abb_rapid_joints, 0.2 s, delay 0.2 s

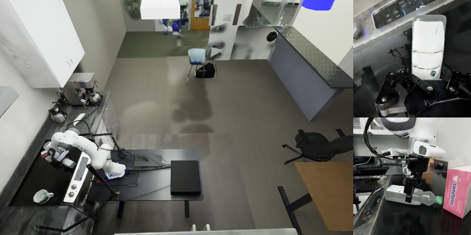R joints -10 31 -2 -116 5 138 8, 542 -113 24, -16 7 -99, 41 91 -1, 89. Camera -718 854 1877, -1 -66 -75, -100 1 0
MoveAbsJ [-10.0,30.7,-2.4,-116.2,4.8,137.8,8.0], vmax, fine, tool0;
g_MoveTo 89.0;

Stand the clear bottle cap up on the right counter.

MoveAbsJ [-10.4,30.0,-2.2,-116.6,4.9,137.6,7.8], vmax, fine, tool0;
